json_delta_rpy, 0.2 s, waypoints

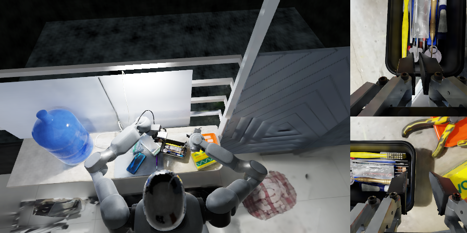R 465 -158 97, 28 9 -96, -31 -93 -18, 29. L 522 9 95, -6 -43 -90, -95 29 -7, 9. Camera -99 -33 1412, 54 -3 -84, -8 -100 -1

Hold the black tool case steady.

{"right": {"position": {"x": 2.0, "y": 0.2, "z": -1.7}, "rotation": {"roll": 0.1, "pitch": 0.4, "yaw": -0.5}, "grip": 0.29}, "left": {"position": {"x": 2.2, "y": -4.6, "z": -1.2}, "rotation": {"roll": 0.5, "pitch": 0.1, "yaw": -1.4}}}
